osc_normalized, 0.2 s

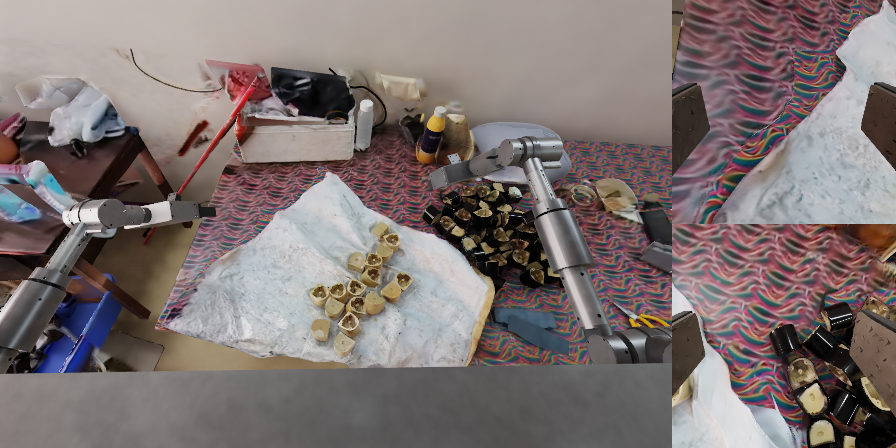R 712 -326 224, 55 6 -83, 24 -97 9, 78. L 626 359 188, 58 -36 -73, -11 -92 37, 78. Base. Camera 87 -3 884, 59 -1 -81, -2 -100 0

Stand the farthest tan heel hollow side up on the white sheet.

[-0.022, 0.176, -0.020, -0.029, 0.063, 0.087, -0.99, -0.050, -0.144, -0.029, -0.130, 0.054, -0.058, -1.00, 0.000, 0.000, 0.000]
